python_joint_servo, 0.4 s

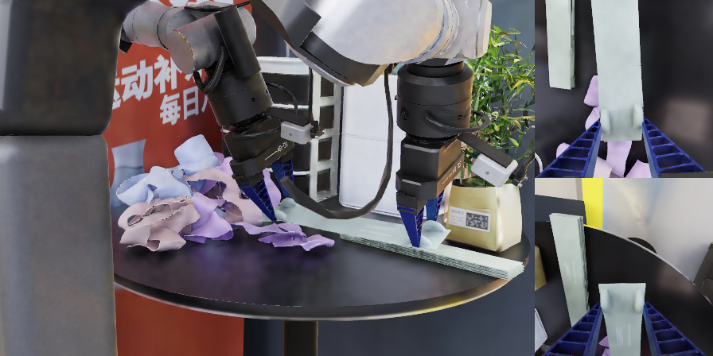R joints -10 -53 11 -107 -53 72 15, 353 -315 76, 28 9 -95, -95 -12 -29, 48. L joints -67 21 -80 -99 37 73 76, 322 -81 74, 30 -25 -92, -95 -11 -28, 48. Camera -421 -762 329, 71 68 -20, 69 -72 0
right.servo_j([-0.169, -0.930, 0.193, -1.868, -0.931, 1.255, 0.254])
right.gripper.move(0.048)
left.servo_j([-1.174, 0.369, -1.399, -1.730, 0.646, 1.269, 1.319])
left.gripper.move(0.048)

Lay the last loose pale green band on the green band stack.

right.servo_j([-0.252, -0.846, 0.148, -1.641, -0.862, 1.121, 0.163])
right.gripper.move(0.036)
left.servo_j([-1.189, 0.314, -1.363, -1.420, 0.601, 0.979, 1.561])
left.gripper.move(0.036)
